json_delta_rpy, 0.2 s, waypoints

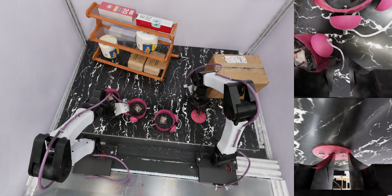R 266 -248 15, -19 -10 -98, 50 -86 -1, 25. L 212 249 31, 35 -41 -84, -93 -28 -24, 29. Camera -114 46 882, 45 2 -89, 7 -100 1

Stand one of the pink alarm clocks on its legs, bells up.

{"right": {"position": {"x": 0.0, "y": -1.4, "z": -5.9}, "rotation": {"roll": -0.2, "pitch": 0.2, "yaw": -0.1}, "grip": 0.27}, "left": {"position": {"x": -2.0, "y": -1.0, "z": -2.1}, "rotation": {"roll": 0.0, "pitch": -0.3, "yaw": -0.2}}}
